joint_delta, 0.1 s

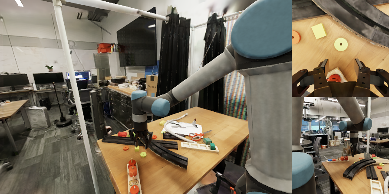R joints -173 -78 116 -128 -90 69, 474 196 91, 0 -1 -100, -88 -48 1, 48. Camera 29 543 512, 73 -64 -25, -67 -75 -3

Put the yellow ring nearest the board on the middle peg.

R470528508464501497501
